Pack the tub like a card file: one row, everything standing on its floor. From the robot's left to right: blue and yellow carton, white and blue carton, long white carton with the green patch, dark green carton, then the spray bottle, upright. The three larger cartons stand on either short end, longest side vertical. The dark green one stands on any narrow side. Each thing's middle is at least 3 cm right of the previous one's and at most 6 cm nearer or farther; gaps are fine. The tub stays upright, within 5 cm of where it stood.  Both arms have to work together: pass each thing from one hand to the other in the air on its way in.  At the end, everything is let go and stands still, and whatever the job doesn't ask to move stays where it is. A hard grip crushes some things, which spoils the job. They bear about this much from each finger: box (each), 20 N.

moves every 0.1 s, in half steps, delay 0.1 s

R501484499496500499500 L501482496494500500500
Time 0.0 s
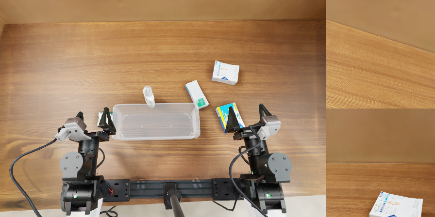C572 R565645301490501599599504510096 L445652299497510599595469506096

R503466497489500498500 L503462494490500502500
R508434494480502495500 L505418488483502506500
R512400490477504493500 L508376485482504508500
R511384488473502491500 L508356483478504512500
R512378490470502492500 L508352483475506515500
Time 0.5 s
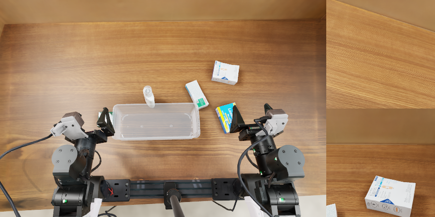C572 R567637299493523597600503506096 L446644296499532595595472511096

R512378492467500492500 L506354484473506518500
R511382494467500492500 L505358488473506518500
R508390494467498494500 L504366490474508520500
R508396497467498494500 L502372491474508520500
R511404497467498497500 L502384491476510521500
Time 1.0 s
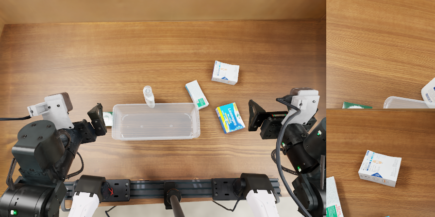C572 R571617295497554584600500503096 L448621290499559580598485512096

R510410498467498497500 L504392493476510521500
R508426500474496498500 L503410494481510518500
R507436501480496498500 L501420499485510516500
R503454497486496501500 L500442497492508512500
R497464497492496500500 L500454497496506510500
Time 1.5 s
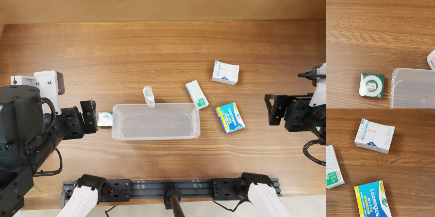C572 R573605294499574567600499503096 L449606288497575566600497507096

R494476497 L500468497500504506500
R494482500 L499472501504504504500
R496486502 L499478501506502503500
R497488500 L499482501506502503500
R496488499 L497482500506502503500
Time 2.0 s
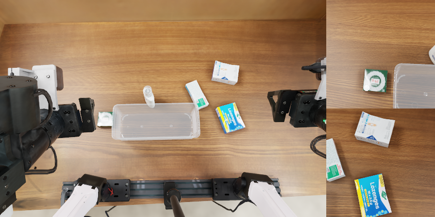C572 R573604294499576565600499504096 L449605288496577564600499506096

R496488499 L500482500506502503500
R496492499 L500486500
R497496500 L500492500
R497498500
hold
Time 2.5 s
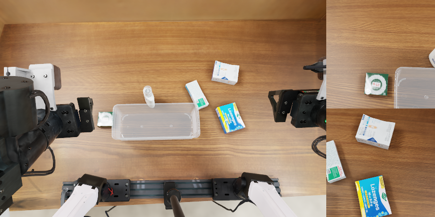C572 R573603294498575566600499504096 L449602288496575566600500506096

hold
hold
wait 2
L499514499499506499493
L497528494499512499493
L496550499496524502500
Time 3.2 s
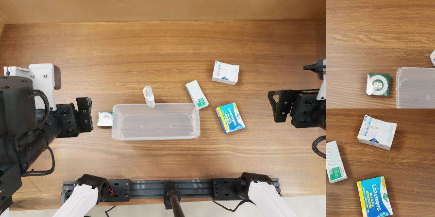C572 R573602294497575566600499505096 L448603288496575566600501505090

L499568504490536502500
L503576508490548502500
L508580510492558503500
L512590516489564501500
L514590518490566499500
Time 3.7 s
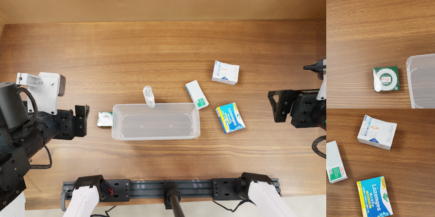C572 R573602294497575566600499505096 L443617289505579561599505486090

L516564515494552497500
L515562513496552496500
L508566512497552497500
L503578511496556499500
L502582513499558499500
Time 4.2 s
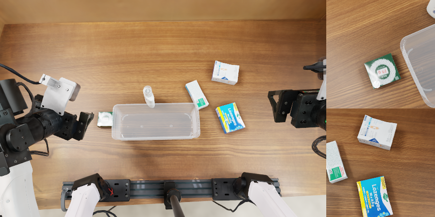C572 R573602294497575566600499505096 L442631292521584550590504457090

L502582513499560499500
L501582511499560499500
L498570514503558500500
L494566519506556503500
L491566519504556504500
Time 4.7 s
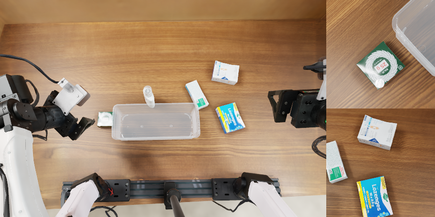C572 R573602294497575566600499505096 L439646295533588535570503428090

L488570516502556504500
L491576513500556503500
L492580512499554504500
L493578505497550503500
L494572497494542500500
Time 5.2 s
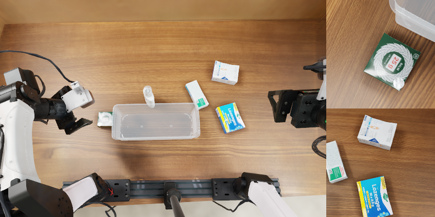C572 R573602294497575566600499505096 L435660300538590521541504409090

L498562493496536499500
L501544493497524497500
L504538493497520497500
L505536491497516497500
L505536491496514496500
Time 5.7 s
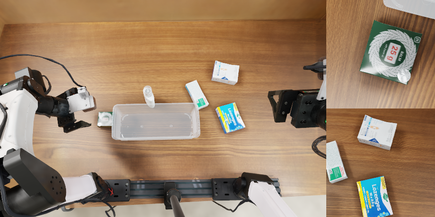C572 R573602294497575566600499505096 L434668300539591512524502403090

L507534490496512496500
L508532491494510495500
L509526490495508493500
L511526488495508493500
L509526490495508493500
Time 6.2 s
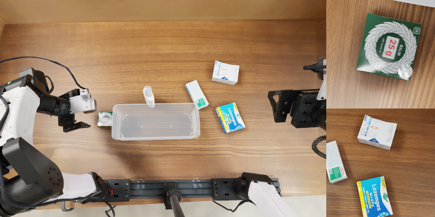C572 R573602294497575566600499505096 L433671300539592508518501402090

L509526490494508495500
L511522491495506493500
L511514491497502494500
L511512494
L511510494
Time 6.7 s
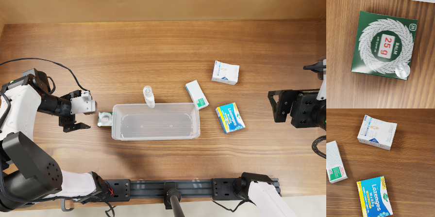C572 R573602294497575566600499505096 L433673300540592505514499401090

L511510494498500493500
L511510491498500493500
L511506494
L507502498
L504500501
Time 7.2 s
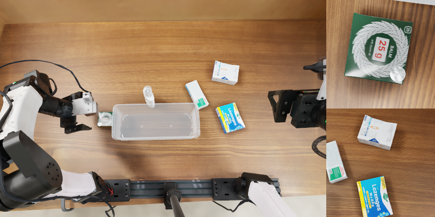C572 R573602294497575566600499505096 L434674299541591504514498401090

hold
hold
hold
hold
hold
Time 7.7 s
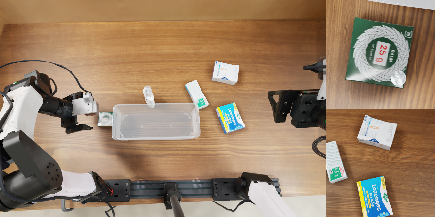C572 R573602294497575566600499505096 L434674299542591504514498401090

L507512501499504501500
L516522504499510501500
L533542506499520501500
L540550504499524501500
L535546500497522500500
L521540498497514500500
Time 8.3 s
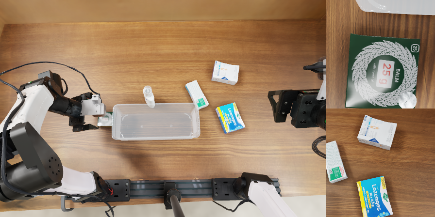C572 R573602294497575566600499505096 L440682300543590500503498400090

L508536500499508501500
L504534498
L503528497
L503522497
L501514499
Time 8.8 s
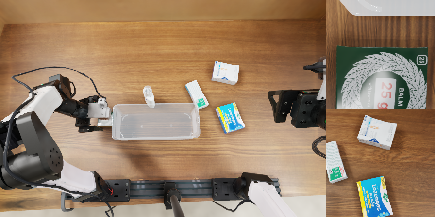C572 R573602294497575566600499505096 L441689301543590499500498400090

L501512499
L501514501
L501518501
L500518500
L501514499
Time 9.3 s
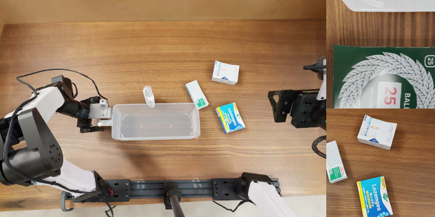C572 R573602294497575566600499505096 L441692301543590499500498400090

L501506499
hold
hold
hold
R493504502499498501460 L500500500500502503461
R486506503496496504460 L500502500500502503461
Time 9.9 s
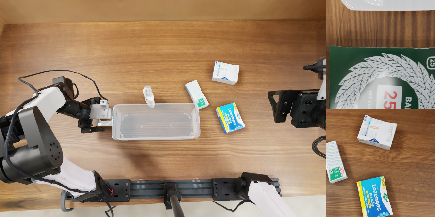C572 R573602294497575566600499505075 L442693301543590498500498400070

R478510504493492507474 L499500499500502503481
R468514506491490510492
R457516509489488515500
R448520512485488519500
R442530510480488522500 L489474512504500504500
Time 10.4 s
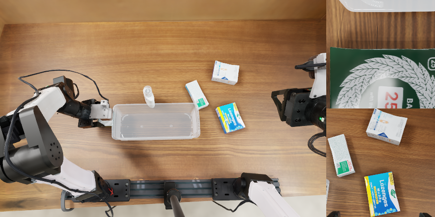C572 R568606296491579560599504511049 L442693301543590498499498400053

R440540510476488524500 L481448524509500505500
R452530505483490519500 L480446528512498505500
R455528502484492518500 L481422539517498505500
R453528501484490518500 L485404532516496501500
R452530502483490519500 L486400530517496499500
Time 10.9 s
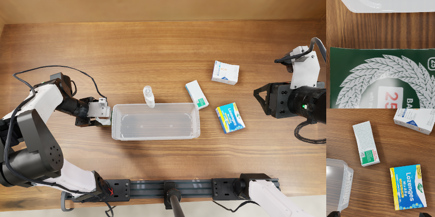C572 R561610298479584551598514516049 L441686301542591496498496400053

R452530505483490519500 L493396526520494499500
R452528505483490519500 L501394514518492498500
R449528505483490519500 L503390508518490495500
R459522503487492515500 L502410515518488495500
R459522503487492515500 L510414509520486493500
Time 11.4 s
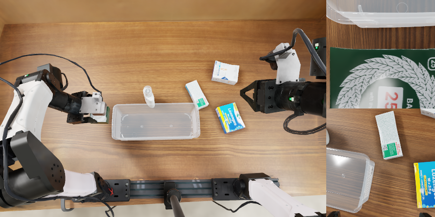C572 R554614300470586542595524520049 L441669300541591501499501400053

R459522503487492515500 L520410496517484491500
R455526505484490518500 L526396489518482489500
R461524505487492515500 L520410499519484491500
R459522503487492515500 L521412498519484491500
R455522502485490516500 L525410490517484491500
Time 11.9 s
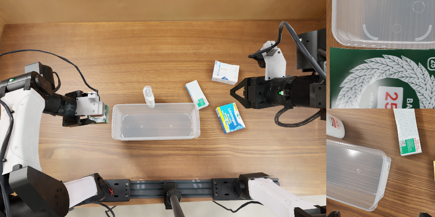C572 R549617301463586535592531523049 L445657296543590508505506400053

R453524504484490518500 L530398484518482489500
R460522502487492515500 L524412495519484491500
R459522501487492515500 L528412493518484489500
R456522501485490516500 L531410487515484487500
R452526502482488516500 L536398481518484486500
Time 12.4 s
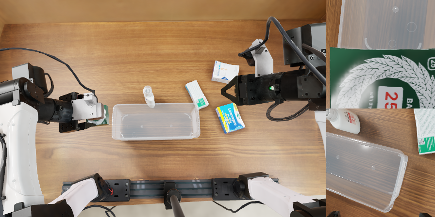C572 R543619303455585528589539525049 L449644290545588515513510401053

R459522501484490515500 L528412490518486489500
R457522499484490515500 L538416491518484484500
R456520501485490516500 L546416491516482477500
R449524502484490518500 L557404485517480472500
R460520499487492515500 L545420492516484477500
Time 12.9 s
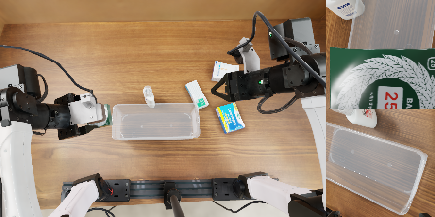C572 R537623305448583519584546527049 L455632287548584525521517404053

R453524498481490518500 L558436499514482467500
R445526501478488521500 L572450504511480456500
R437524507480484522500 L590466511507482447500
R437516507481486524500 L596484514499484442500
R445502504488488522500 L583494510490486448500
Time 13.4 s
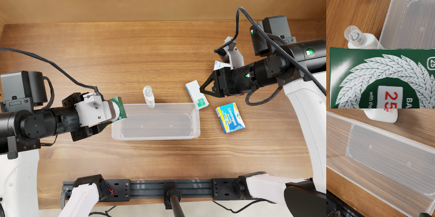C572 R530628307440580507578556527049 L468625291560569540531526408053

R449498505490488520500 L573510512484490453500
R452498505490488520500 L569518517484494458500
R451504507488488519500 L568530521484496461500
R460502502492490515500 L549518509484496470500
R462498500495490514500 L544524508482496473500
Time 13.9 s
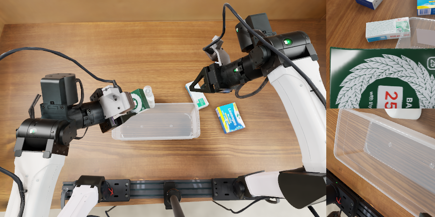C572 R523630308434575497572565526049 L481633297572557540538516409053

R465496500495492514500 L548528519485498472500
R462500500492490515500 L552540523482500473500
R467500500494492513500 L542536516479500476500
R469500499495492512500 L537528512482500478500
R472496499496492513500 L533516511488502481500
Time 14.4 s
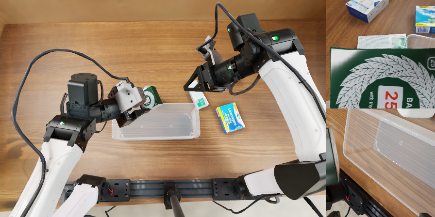C572 R520631309431572493568569525049 L490641303578549538540508409053

R472498499495492512500 L530514508489502482500
R473498500496492510500 L527512506491502483500
R474496498499492510500 L521508503491502486500
R477494498500492508500 L515502498491502489500
R480494498500494508500 L513498501494502489500
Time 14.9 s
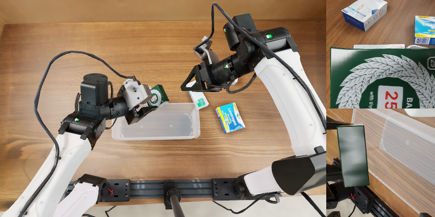C572 R518632309429570490566571524049 L494645305581545537540503408053

R480496498499494507500 L514498502497502489500
R480498498498494509500 L514502502495502490500
R480498501498494509500 L516504501492502490500
R480498501498494509500 L514500502495502490500
R482496499500494508500 L508496500497502492500
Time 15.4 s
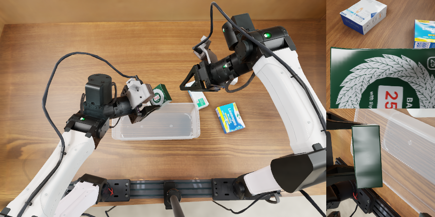C572 R517633310428569488565572523049 L497647307583542537540502408053

R483494498500494508500 L506494497495502493500
R484494496502494507500 L504492496497502494500
R484494496500496506500 L504490498497502494500
R484496496500496506500 L504490498497502494500
R487496499500496506500 L504490498497502494500
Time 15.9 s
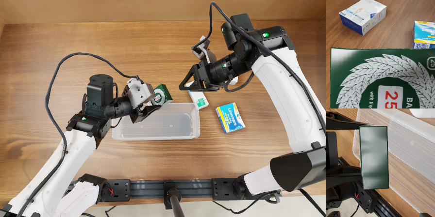C572 R516632309427568488564573524049 L497647307583542537541500409053

R493498499 L503490497
R496498499 L503490500
R499498499 L501492501
L500492503
L500494503
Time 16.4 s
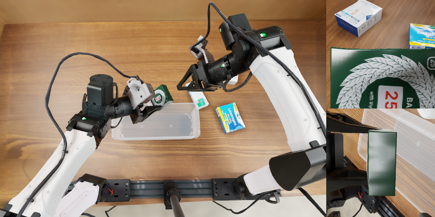C572 R515632309426566487562574525049 L498647306584541535539498408053

L499494504
L499494504
L499494504
L500494503
L500494503
L500494503
L500494503
L500496503
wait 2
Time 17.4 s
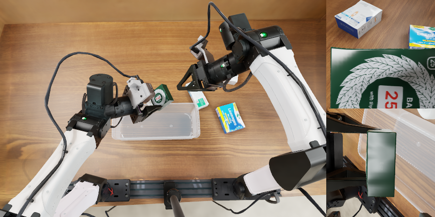C572 R515632309426566487562574525049 L498646306584541535539498408053

hold
R493516499497500500500
R484534496492500500500
R469548496489500503500
R461556492483500504500
R461552492480502504500
R465542487482504502500
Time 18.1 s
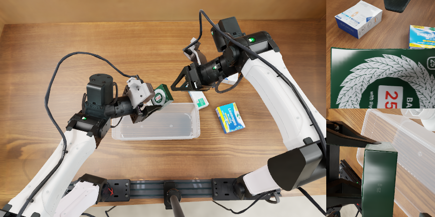C572 R509637311424564486559576528049 L498646306584541535539498408053

R471534484486506501500
R476530481489506498500
R485522481489506498500
R489516485491504498500
R490512491493504499500
